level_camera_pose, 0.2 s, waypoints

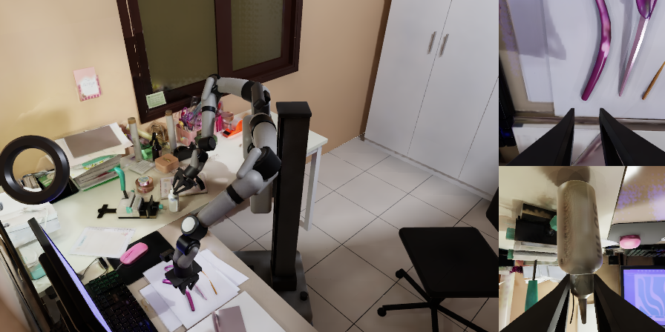R -325 996 1263, -67 61 -43, 54 0 -84, 23. L -207 1018 772, 0 100 0, 73 0 68, 24. Base. Camera 1111, 0 56 83, 100 0 0
R419749566433561457554500416023 L448755443500600500573500568024 B500500500

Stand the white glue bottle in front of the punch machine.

R419751565434561457554500416016 L448755443500600500573500568026
